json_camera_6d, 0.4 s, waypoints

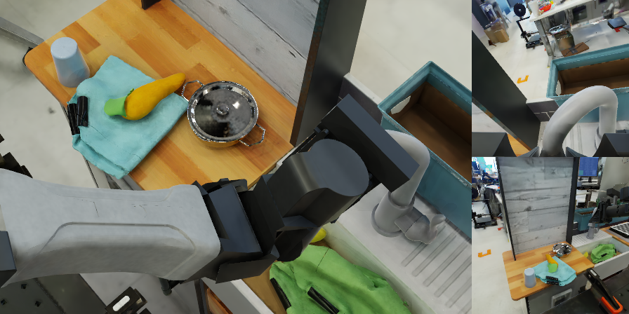R 115 0 760, 53 -49 69, 70 71 -3, 29. Camera 822, 0 -47 -88
{"arm": {"position": [0.115, 0.000, 0.760], "rotation": [0.480, -0.503, -0.719, 0.699, 0.714, -0.033], "gripper": 0.029}}

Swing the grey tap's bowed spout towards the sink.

{"arm": {"position": [0.118, 0.015, 0.750], "rotation": [0.446, -0.569, -0.691, 0.816, 0.576, 0.052], "gripper": 0.018}}
